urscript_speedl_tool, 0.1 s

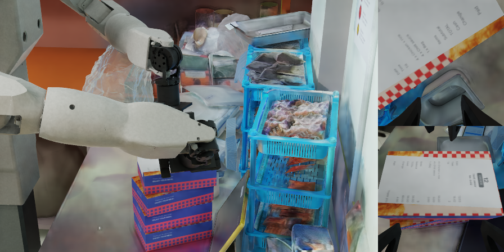R -11 696 1210, -18 68 71, 97 0 25, 90. L -48 704 1368, 4 98 -18, -92 11 38, 43. Camera 938, 0 44 90, 100 0 0

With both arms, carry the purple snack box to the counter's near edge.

speedl(in_tool([-0.038, 0.001, 0.039, 0.00, 0.00, 0.00]), a=5) # right
rq_move(0) # right
speedl(in_tool([0.004, -0.002, 0.067, 0.14, -0.06, -0.01]), a=5) # left
rq_move(151) # left
